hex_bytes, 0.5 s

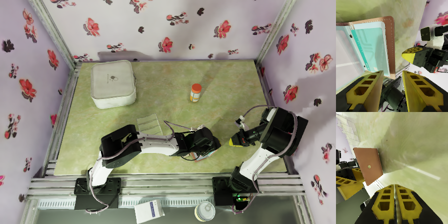R 308 918 355, -70 71 -10, 70 71 9, 0. L 217 893 329, 73 65 20, 63 -76 17, 35. Camera 972, 0 87 50, 100 0 0

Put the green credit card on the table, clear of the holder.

800800800800800800FFF80E80AA6494B8087ED9CE
